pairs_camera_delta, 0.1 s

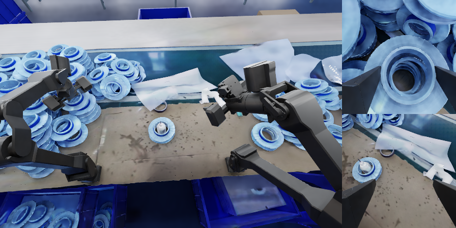R 159 -43 519, -46 -9 88, 75 -57 33, 85. L -467 -79 667, -44 13 89, 64 -65 41, 74. Camera 668, 0 -50 -87

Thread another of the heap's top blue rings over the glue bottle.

R: position x=+0 y=+0 z=+0 rotation rx=+0.0 ry=+0.1 rz=-0.1 grip=-1 | L: position x=+13 y=-10 z=-14 rotation rx=+0.5 ry=+0.7 rz=+1.1 grip=-12
